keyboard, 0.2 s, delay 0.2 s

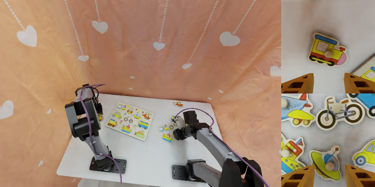R 268 771 299, -12 95 28, 92 0 40, 33. L -274 752 414, 1 100 -2, 95 -1 30, 33. Camera 811, 2 78 63, 100 -3 0

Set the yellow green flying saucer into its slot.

L> d1 s1
